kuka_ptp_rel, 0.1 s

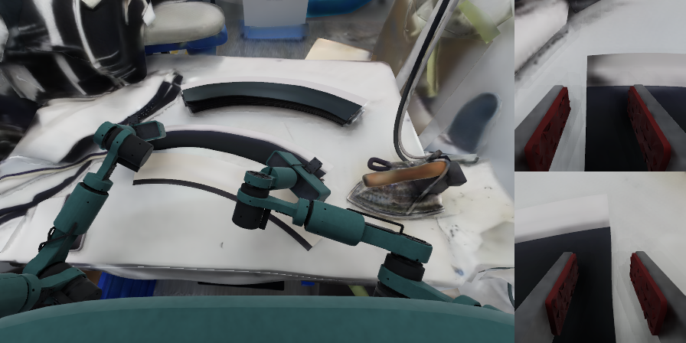R joints 139 -117 20 57 -8 -118 -68, 511 -149 23, 44 -55 -71, -79 -62 0, 32. L joints -110 -92 121 -101 24 85 -44, 665 361 24, 63 18 -75, 27 -96 0, 33. Base. Head 0 58. Camera 163 0 607, 53 2 -85, 0 -100 -2

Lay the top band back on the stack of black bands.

R: PTP_REL {A1 -0.12, A2 0.00, A3 -0.09, A4 -0.15, A5 0.00, A6 0.23, A7 0.12}
R: GRIP(24.4)
L: PTP_REL {A1 0.10, A2 0.00, A3 -0.01, A4 0.01, A5 0.10, A6 -0.12, A7 -0.08}
L: GRIP(24.2)
